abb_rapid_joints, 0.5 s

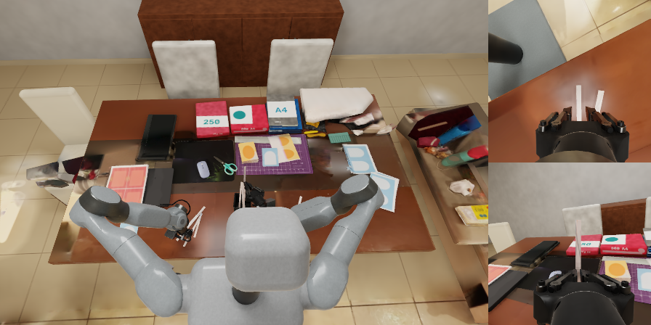R joints 35 53 -110 124 93 40 54, 514 -18 247, 85 41 -33, 37 -91 -17, 9. L joints -49 -45 132 -113 59 -24 22, 324 280 43, 1 0 -100, 43 90 0, 28. Camera -112 8 1414, 54 -2 -84, -3 -100 0
T_ROB_R: MoveAbsJ [34.6,52.7,-109.8,124.0,92.6,39.7,53.5], vmax, fine, tool0;
T_ROB_R: g_MoveTo 8.6;
T_ROB_L: MoveAbsJ [-49.1,-44.6,131.7,-113.2,59.2,-23.5,22.3], vmax, fine, tool0;
T_ROB_L: g_MoveTo 27.7;

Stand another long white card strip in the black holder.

T_ROB_R: MoveAbsJ [20.6,53.0,-107.0,116.4,82.7,41.1,54.7], vmax, fine, tool0;
T_ROB_R: g_MoveTo 0.0;
T_ROB_L: MoveAbsJ [-44.2,-45.7,130.9,-110.4,59.9,-20.8,22.0], vmax, fine, tool0;
T_ROB_L: g_MoveTo 28.3;
